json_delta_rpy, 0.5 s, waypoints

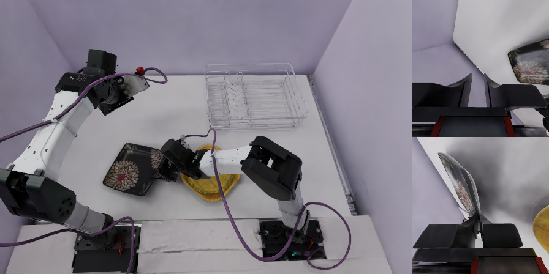R 208 164 44, 27 65 -71, -27 -66 -71, 5. L 378 294 258, 59 9 -80, -67 -49 -56, 31. Camera -123 2 852, 52 -3 -85, -3 -100 2

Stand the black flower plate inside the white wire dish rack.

{"right": {"position": {"x": 5.2, "y": 14.3, "z": 44.3}, "rotation": {"roll": 6.8, "pitch": -3.0, "yaw": 0.3}, "grip": 0.00}, "left": {"position": {"x": 0.2, "y": 0.0, "z": 0.0}}}
